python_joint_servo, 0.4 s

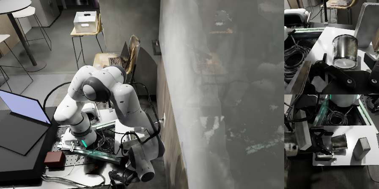R joints -15 33 -21 -130 43 93 5, 308 -47 90, -24 89 -40, 97 26 -1, 87. Camera 341 -699 1103, 4 73 -69, 100 -6 0
arm.servo_j([-0.266, 0.573, -0.363, -2.266, 0.743, 1.618, 0.094])
arm.gripper.move(0.087)

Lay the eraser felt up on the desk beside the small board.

arm.servo_j([-0.264, 0.544, -0.309, -2.159, 0.819, 1.423, 0.278])
arm.gripper.move(0.078)
